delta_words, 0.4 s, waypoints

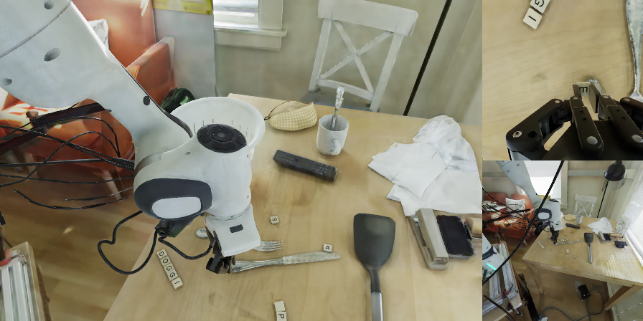R -45 639 353, -2 100 -2, 40 3 91, 17. Camera 680, -2 69 72, 100 3 0

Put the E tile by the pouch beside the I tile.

R left 90 down 12 near 50 tipaway 1 cw 33 tipright 1 close 17
